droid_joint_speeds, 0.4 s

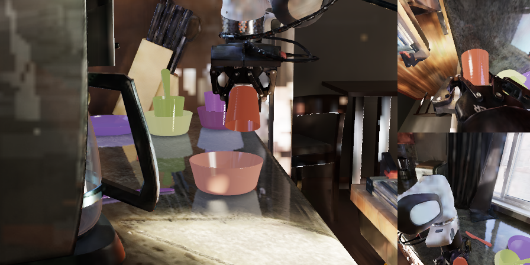R joints -3 -13 -28 -152 -44 142 102, 355 -266 80, -5 -34 -94, 99 -14 0, 66. Camera 479 1007 271, -2 -98 -19, -100 2 0

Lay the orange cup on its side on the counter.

[0.32, 0.08, -0.42, 0.19, 1.11, -0.17, -0.98, 0.71]
